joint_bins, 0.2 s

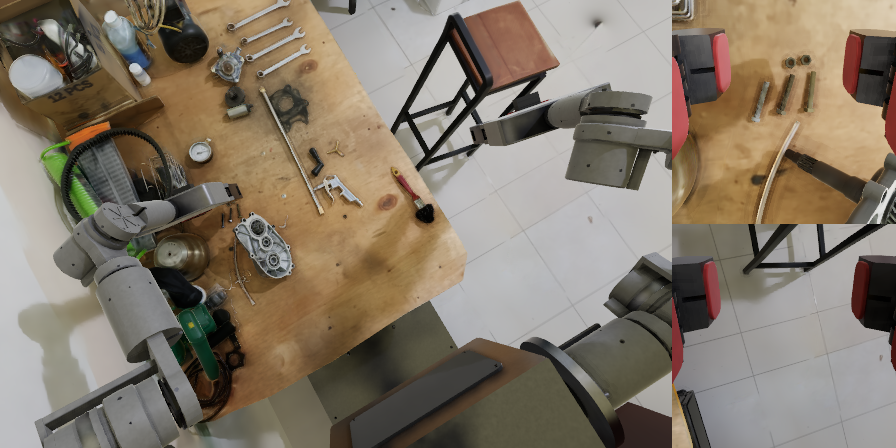R joints 53 65 121 102 110 -63 -118, 439 -497 227, 26 -30 -92, -23 -94 24, 106. L joints -35 107 114 -55 -44 -63 -159, 654 192 72, 25 -18 -95, -18 -97 13, 92. Camera 292 40 1056, 15 -9 -98, -49 -87 1

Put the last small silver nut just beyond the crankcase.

128 128 128 128 128 128 128 255 122 130 128 131 130 121 123 254
